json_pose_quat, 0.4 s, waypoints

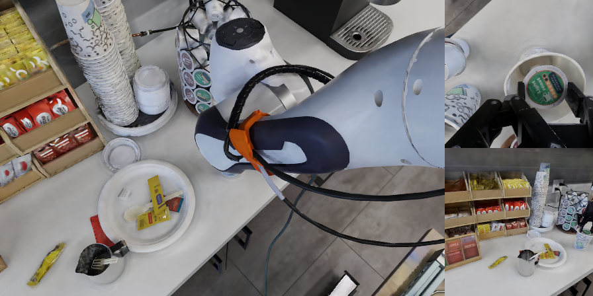R 548 -10 118, 0 0 -100, 59 81 0, 50. Camera 294 238 805, 35 -29 -89, -65 -76 0
{"arm": {"position": [0.548, -0.010, 0.118], "rotation": [0.000, -0.312, -0.950, 0.002], "gripper": 0.050}}

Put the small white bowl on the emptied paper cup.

{"arm": {"position": [0.550, -0.010, 0.119], "rotation": [0.003, -0.311, -0.950, 0.001], "gripper": 0.065}}
